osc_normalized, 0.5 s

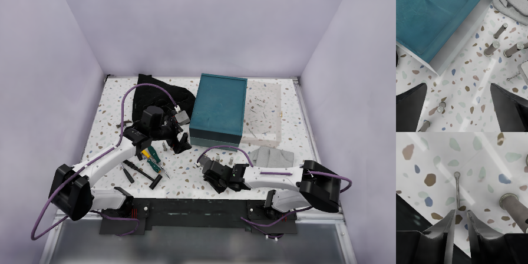R 103 -75 25, 29 35 -89, 77 -64 0, 17. L 258 56 167, 34 -79 -52, -89 -45 10, 86. Camera -184 -15 979, 50 2 -87, 2 -100 -1

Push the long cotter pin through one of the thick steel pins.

[0.048, -0.106, 0.316, 0.101, -0.094, -0.078, 0.59, -0.206, -0.098, -0.177, 0.030, -0.023, -0.312, 0.70]
